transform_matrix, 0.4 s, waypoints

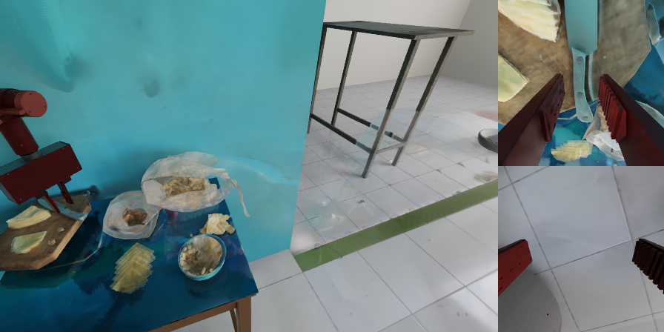R 374 -379 -426, 23 3 -97, 1 -100 -3, 92. L 812 532 97, 0 -1 -100, 90 -43 0, 30. Base. Camera 322 1 567, 82 0 -57, 0 -100 -1
right matrix: 0.972 0.008 0.233 0.374 0.000 -0.999 0.032 -0.379 0.233 -0.031 -0.972 -0.426; gripper: 0.092
left matrix: 0.428 0.904 0.000 0.812 0.904 -0.428 -0.006 0.532 -0.005 0.002 -1.000 0.097; gripper: 0.030
base: 0.000 0.000 0.000

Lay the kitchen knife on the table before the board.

right matrix: 0.972 0.007 0.233 0.374 0.000 -0.999 0.032 -0.379 0.233 -0.031 -0.972 -0.426
left matrix: 0.429 0.904 -0.003 0.812 0.904 -0.429 -0.006 0.535 -0.007 0.000 -1.000 0.074; gripper: 0.031
